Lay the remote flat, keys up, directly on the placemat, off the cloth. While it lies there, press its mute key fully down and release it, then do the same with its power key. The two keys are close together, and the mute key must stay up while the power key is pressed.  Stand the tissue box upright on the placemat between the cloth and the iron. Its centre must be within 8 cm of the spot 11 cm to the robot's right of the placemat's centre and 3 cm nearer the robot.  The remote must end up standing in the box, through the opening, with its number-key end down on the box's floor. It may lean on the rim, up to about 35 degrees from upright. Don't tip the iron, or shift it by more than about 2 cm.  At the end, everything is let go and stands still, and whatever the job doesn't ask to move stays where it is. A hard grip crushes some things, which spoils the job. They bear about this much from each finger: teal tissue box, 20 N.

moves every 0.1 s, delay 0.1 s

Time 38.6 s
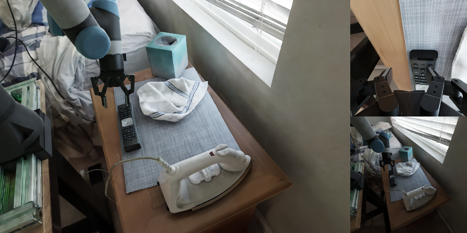C548 R435628381494585448597518517058

hold
hold
hold
hold
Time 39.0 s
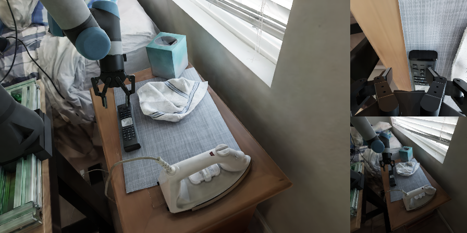C548 R435629381494585448597517517058

R499496500
R499492500
R500488500500500500482
R500488500500500500482
R500488500500500500484
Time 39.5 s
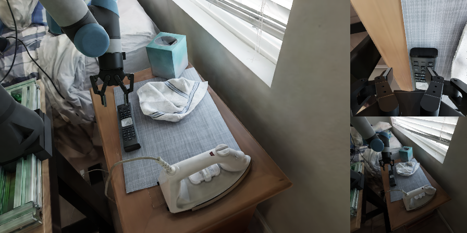C548 R435626381493585448597518517048

R501488501
R501491501
R501495501
hold
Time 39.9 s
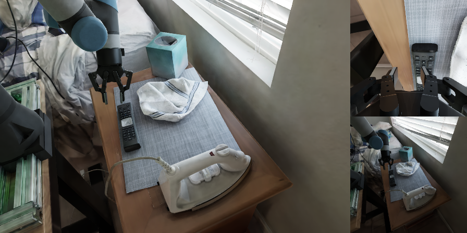C548 R435623381493585448597518517040

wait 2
R504498507501502498500
R514493523506508495500
R528485547512516490500
R540474568518524486500
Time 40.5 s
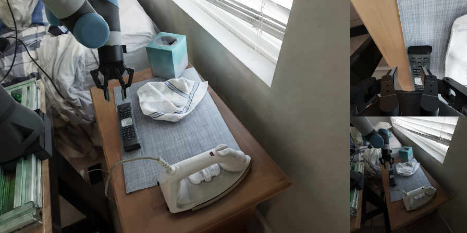C548 R438622385494587451598514512040

R547462583522529485500
R549449589524531487500
R545440588525530489500
R538437578522527492500
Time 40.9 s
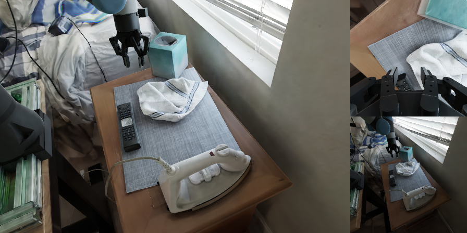C548 R453608414497598478598499478040

R528444562518522495500
R518461540512514497500
R507481518506506499500
R502494504
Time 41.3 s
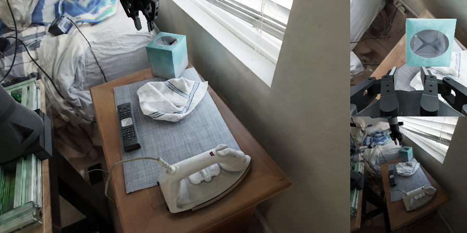C548 R463591435500600499589500455040

R501498500
R502498501
R502498501
R502498501
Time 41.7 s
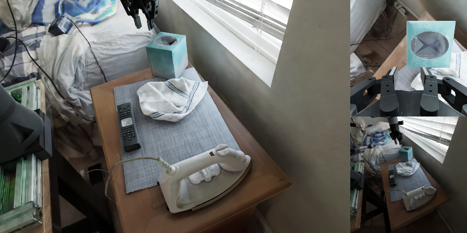C548 R463590435500600500589500454040

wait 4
R502504503
R503509506
R504513509
R504514510
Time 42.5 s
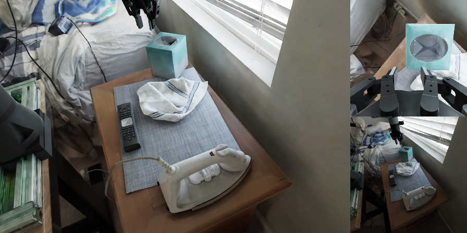C548 R464591437500600500589500454040

R504515510
R504515510
R504515510
R504515510
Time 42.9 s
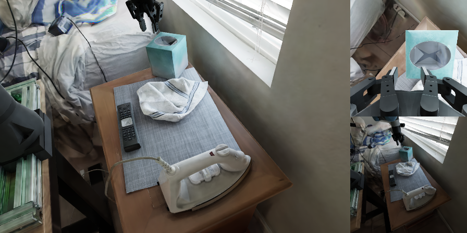C548 R465596440500600500589500454040

R502512508
R501511507
R501511506
R502514506
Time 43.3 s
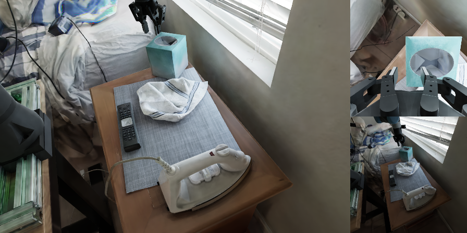C548 R467599443500600500589500454040

R501515505
R500517503
R499518501
R499519500
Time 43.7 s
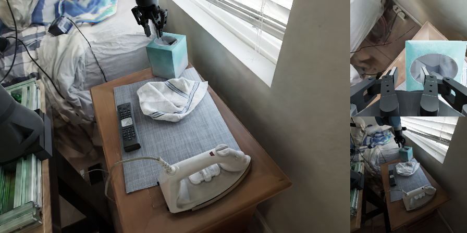C548 R467604444500600500589500454040

R498520500
R498515499
R497512499
R497509499
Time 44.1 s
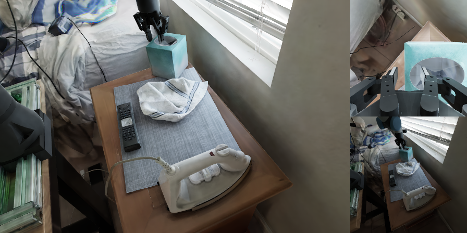C548 R468609444500600501589500454040

R497510499
R497509498
R497507498499501500476
R497505498499501500476
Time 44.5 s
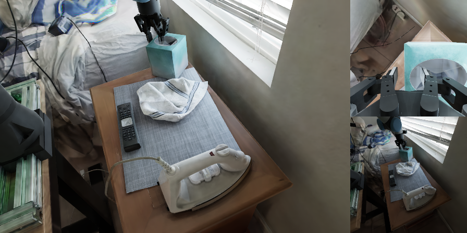C548 R468611445501600501589500454039

R498504499499500501478
R497504498500500501494
R498504499
R498502499
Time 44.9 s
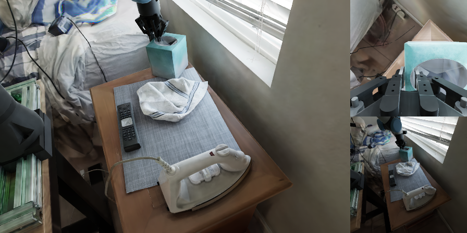C548 R467611444500600500589500454016

hold
hold
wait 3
R501500500496500493500
R501500499493500487500
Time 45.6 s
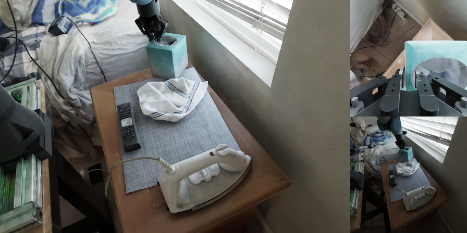C548 R467612444501600500589499453016

R501499499490500482500
R501500498490500482500
R500497499494500488500
R500494499497500495500
